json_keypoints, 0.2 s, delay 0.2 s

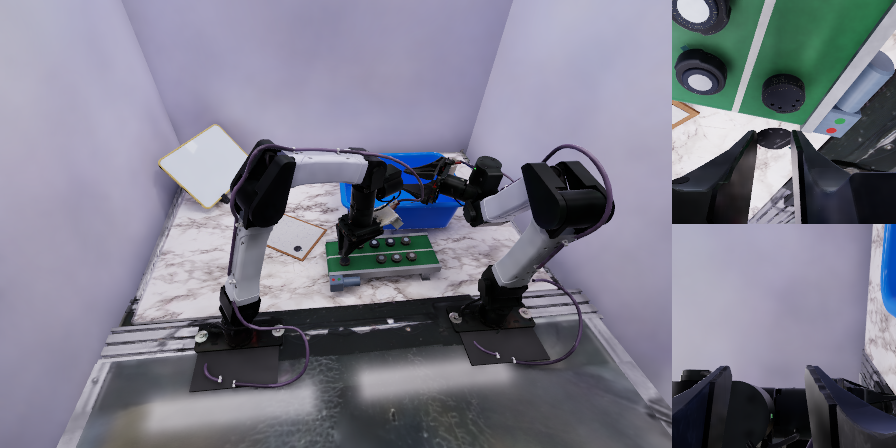R 295 -138 223, 55 84 6, -1 8 -100, 46. L 173 37 96, -1 2 -100, -93 -36 0, 22. Camera -386 112 710, 73 -6 -68, -8 -100 0
{"right": {"points": [229.4, -238.4, 215.8, 295.1, -140.6, 256.1, 294.7, -135.6, 189.9]}, "left": {"points": [174.5, 33.9, 215.8, 153.3, 29.2, 95.9, 192.7, 44.3, 95.8]}}

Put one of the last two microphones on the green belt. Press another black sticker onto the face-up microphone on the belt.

{"right": {"points": [233.0, -236.9, 212.8, 301.1, -141.0, 253.5, 299.9, -135.0, 187.5]}, "left": {"points": [170.9, 29.1, 214.4, 155.8, 26.0, 94.3, 185.6, 37.4, 94.5]}}
